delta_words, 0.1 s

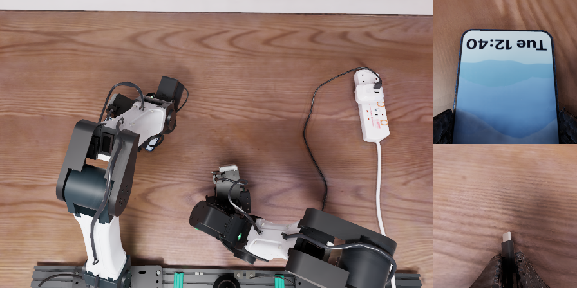R 21 896 206, -11 64 76, 99 0 15, 8. L -227 895 357, -58 77 25, 42 2 91, 75. Camera 910, 0 95 33, 100 0 0

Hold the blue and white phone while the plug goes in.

R up 5 near 1 tipaway 0 close 8 L right 1 up 6 cw 1 close 41
